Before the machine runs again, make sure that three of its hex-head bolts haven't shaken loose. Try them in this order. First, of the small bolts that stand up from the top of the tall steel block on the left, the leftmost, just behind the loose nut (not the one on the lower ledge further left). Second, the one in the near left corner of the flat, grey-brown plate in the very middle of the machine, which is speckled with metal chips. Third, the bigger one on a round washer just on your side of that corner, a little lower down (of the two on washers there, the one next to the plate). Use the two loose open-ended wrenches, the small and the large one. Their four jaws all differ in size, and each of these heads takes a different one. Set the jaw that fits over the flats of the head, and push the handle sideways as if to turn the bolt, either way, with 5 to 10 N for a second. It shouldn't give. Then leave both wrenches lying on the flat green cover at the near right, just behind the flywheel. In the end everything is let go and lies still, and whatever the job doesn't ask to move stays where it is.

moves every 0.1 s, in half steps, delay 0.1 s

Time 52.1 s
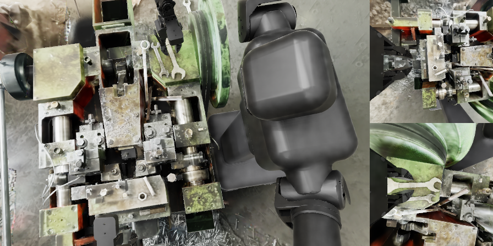C576 R487721377506598480405500469033e537599412 L456694210499598521600500506026e539608186

R500510500
R500510500
R500510500
R500508500
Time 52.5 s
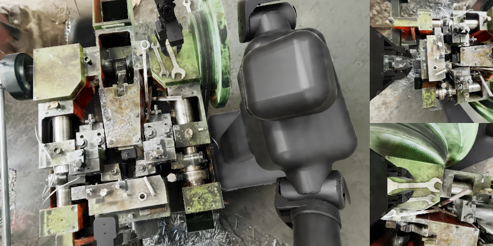C576 R487723377506598480405500469034e536600412 L456694210499598521600500506026e539608186

R500508500
R500510500
R500510500
R498508500
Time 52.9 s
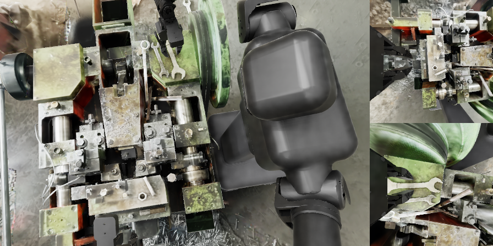C576 R487724377506598480405500469034e535600413 L456694210499598521600500506026e539608186

R498506500
R500508500
R500506500
hold
